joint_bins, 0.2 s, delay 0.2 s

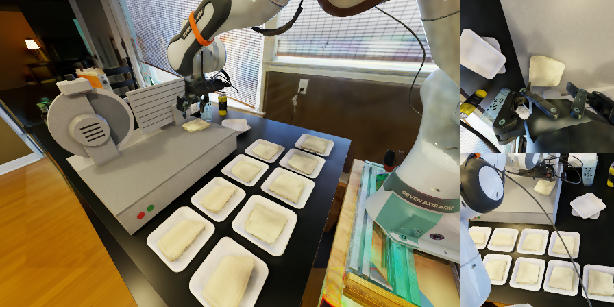R joints 26 41 -30 -88 26 136 -4, 762 30 172, 24 0 -97, 13 99 4, 88. Camera 198 494 473, 50 -63 -59, -80 -60 -4

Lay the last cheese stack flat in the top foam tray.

127 127 129 127 129 128 127 255
